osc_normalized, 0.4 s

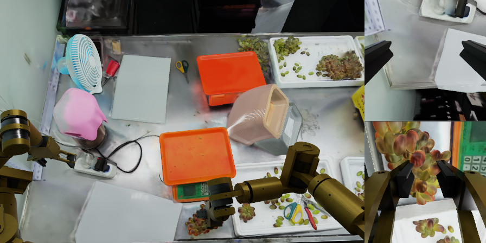R 216 -70 83, 15 4 -99, 99 7 15, 30. L 344 490 234, -1 1 -100, -1 -100 -1, 91. Camera -6 48 1335, 45 0 -89, 4 -100 2

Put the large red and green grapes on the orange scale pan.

[0.003, -0.001, 0.059, 0.000, 0.000, 0.000, 0.41, 0.000, 0.000, 0.000, 0.000, 0.000, 0.000, -1.00]
